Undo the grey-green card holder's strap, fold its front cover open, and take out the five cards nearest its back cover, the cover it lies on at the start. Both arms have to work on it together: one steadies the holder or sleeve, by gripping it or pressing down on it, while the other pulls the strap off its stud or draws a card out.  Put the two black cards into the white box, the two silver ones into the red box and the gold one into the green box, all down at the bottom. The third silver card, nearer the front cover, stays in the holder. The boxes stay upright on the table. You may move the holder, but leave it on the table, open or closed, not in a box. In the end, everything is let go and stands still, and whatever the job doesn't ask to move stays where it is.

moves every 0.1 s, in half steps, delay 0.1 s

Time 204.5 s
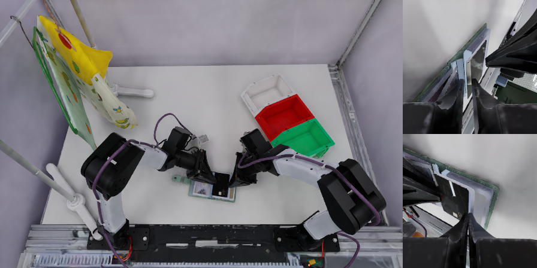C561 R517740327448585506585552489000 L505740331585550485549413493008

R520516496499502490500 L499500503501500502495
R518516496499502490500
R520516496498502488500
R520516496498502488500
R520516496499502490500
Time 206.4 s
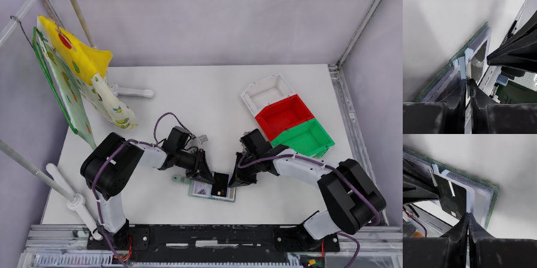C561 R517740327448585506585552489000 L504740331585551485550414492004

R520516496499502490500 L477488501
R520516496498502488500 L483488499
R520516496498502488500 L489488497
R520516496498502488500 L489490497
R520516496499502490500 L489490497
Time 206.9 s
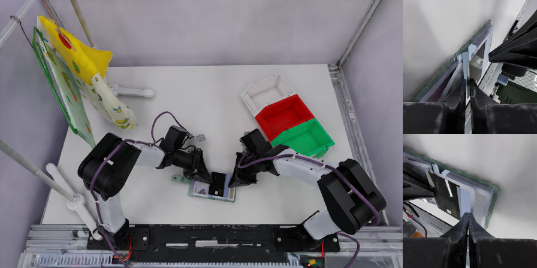C561 R517740327448585506585552489000 L502740332584551485551414492004

R520516496499502490500 L491488499
R520516496498502488500 L491490499
R519516494498502488500 L497492497
R520516496498502488500 L501492497
R520516496498502488500 L503494497
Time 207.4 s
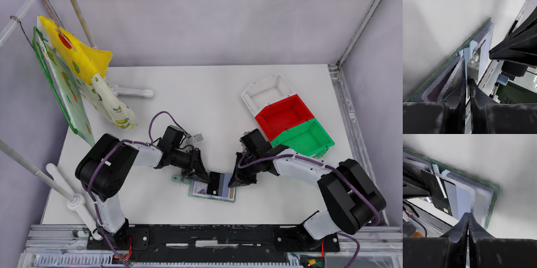C561 R517740327448585506585552489000 L500739332585551486551414493004

R520516496498502488500 L503494497
R520516496498502488500 L503494497
R520516496498502488500 L503494497
R520516496498502488500 L503494497
R520516496498502488500 L504494499
R520516496498502488500 L503494497
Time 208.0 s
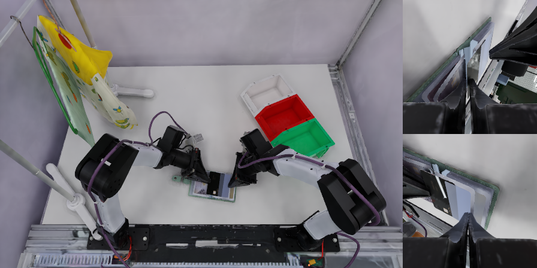C561 R517740327448585506585552489000 L500739332585551486551414493004

R520516496498502488500 L504494499
R520516496498502488500 L504494499
R520516496498502488500 L504494499
R520516496498502488500 L496492499501502497505
R520516496498502488500 L486488502
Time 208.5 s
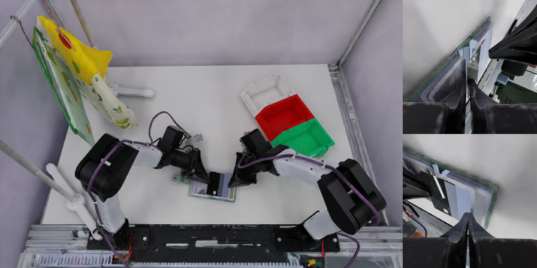C561 R517740327448585506585552489000 L500739332585551485550414493004

R520516496499502490500 L476480504
R520516496498502488500 L468476506
R519516494498502488500 L469470508
R520516496498502488500 L470468505
R520516496498502488500 L475466506
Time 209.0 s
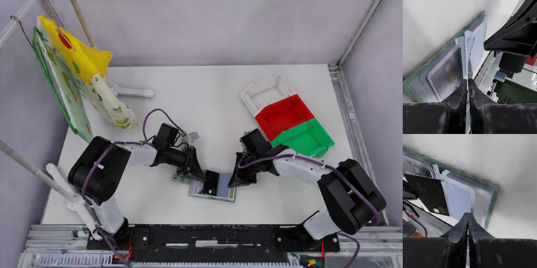C561 R517740327448585506585552489000 L496735332586550485549413493002

R519516494498502488500 L477464507501502502505
R519516494498502488500 L487472511
R520516496498502488500 L495480516
R520516496498502488500 L501490516
R519516494498502488500 L502492518
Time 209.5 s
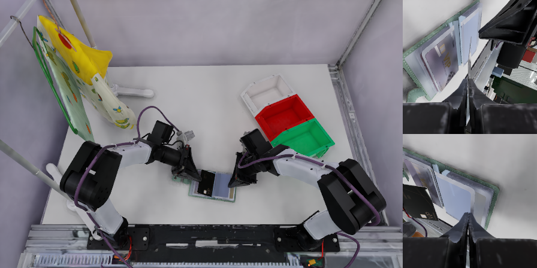C561 R517740327448585506585552489000 L492731330585550483549413494001

R520516496498502488500 L502492520506498500500
R520516496498502488500 L503492522508498499500
R519516494498502488500 L504494520508498499500
R519516494498502488500 L503496516506498500500
R519516494498502488500 L501500508
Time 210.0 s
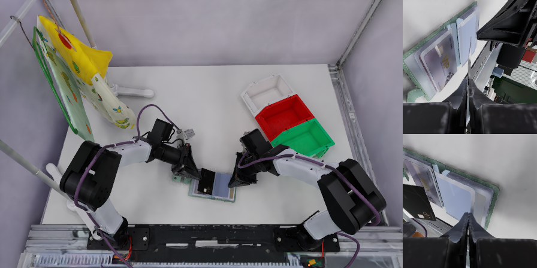C561 R517740327448585506585552489000 L492730332585549484549413493001

R520516496498502488500 L500502506
R520516496499502490500 L499504504
R519516494498502488500 L499504504
R519516494498502488500 L499504504
R520516496498502488500 L499504504
R520516496499502490500 L499504504
R519516494496502489500 L501502502
R519516494498502488500
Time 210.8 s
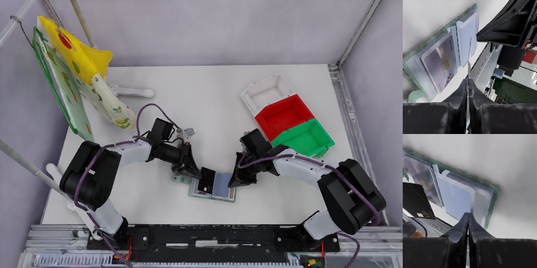C561 R517740327448585506585552489000 L492730333585550485549413492001

R519516494498502488500
R519516494498502488500
R519516494496502489500
R519516494496502489500
R522500495498502488500 L499500498498500501490
R523486495498502488500
R525472494496502489500
R526456496499502490500
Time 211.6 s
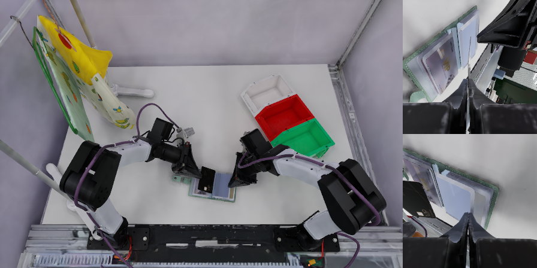C561 R517740327450586506585551489000 L493730333585550485549413492000

R523442493501500510530
R504416499505498536530
R495404504510498556526
R486402494508494565500
R475402489508490571500
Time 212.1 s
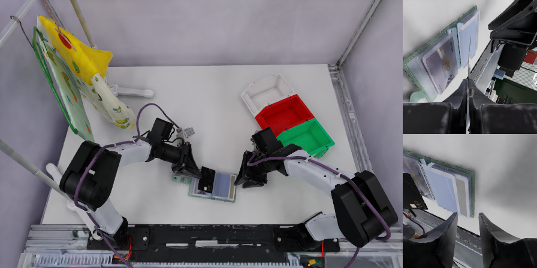C561 R526736327450586509585550485029 L493730333585550485549413492000

R468396493512488576500
R463392497517486579500 L499478498496500489500
R460388500519486578500 L497456497495500478500
R456388500521484579500 L497436497493500466500
R452386501521486579500 L498420494493500458500
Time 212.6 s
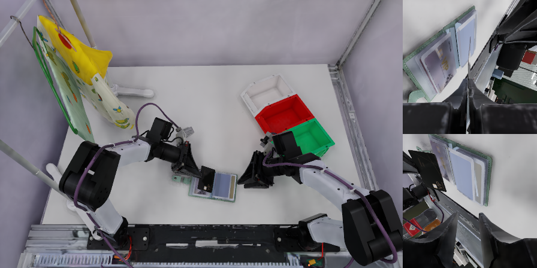C561 R525729325428568512566573485029 L492728334587548486547412493000

R450386501519486580500 L505418488493502452500
R449382504519488580500 L509420482490504451500
R447378506522486581500 L517422482490504449500
R447376506523486579500 L524420484492504448500
R447378505523484579500 L533420485494504447500
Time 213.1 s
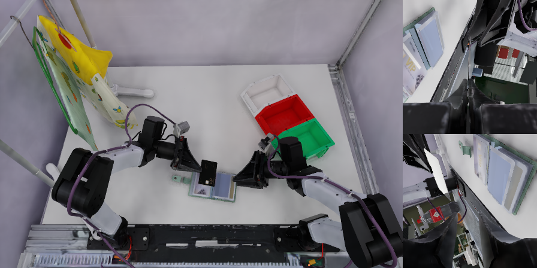C561 R519722326410540517538592488029 L494715334596525488525403498000

R448376500525484576500 L543418482498506448500
R458386495527482563500 L534440483498508461500
R471394488527482550500 L525460479497508472500
R482404485527482538500 L510472480500506481500
R490414482526482527500 L501480485503504489500
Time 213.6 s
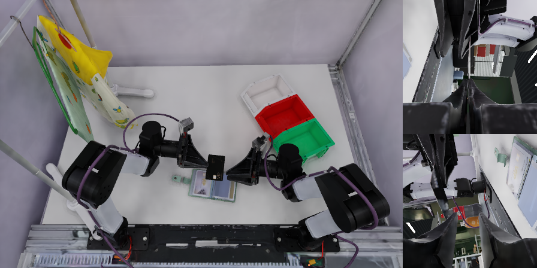C561 R512715329403515520513599489029 L499706334599504487504400501000

R494432481521482520500 L498494486502504493500
R495446478516482516500 L498504486
R496454476513482513500 L498510486
R496460476512480511500 L498512488
R497468478509482508500 L499510492
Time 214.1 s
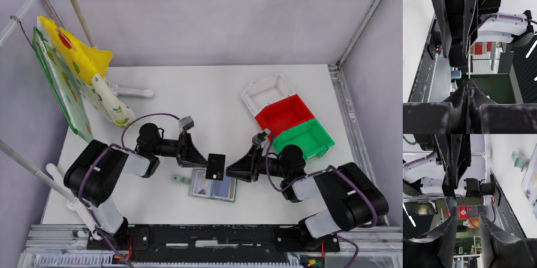C561 R511710329402507520506600496029 L499703333599500486500400499000

R496472482508486506500 L501504496
R497478490508490504500
R497482497508494504500
R499492503
hold
